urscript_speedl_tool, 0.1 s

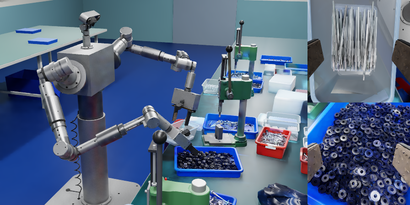R 171 769 1502, 65 71 27, 38 1 -93, 78. L 142 761 1801, -22 95 -22, -70 0 72, 78. Base. Camera 863, 0 34 94, 100 0 0

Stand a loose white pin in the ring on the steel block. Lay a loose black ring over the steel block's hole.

speedl(in_tool([0.000, 0.000, 0.000, 0.00, 0.00, 0.00]), a=5) # right
rq_move(20) # right
speedl(in_tool([0.000, 0.000, 0.000, 0.00, 0.00, 0.00]), a=5) # left
rq_move(22) # left
set_base([0.000, 0.000, 0.00])
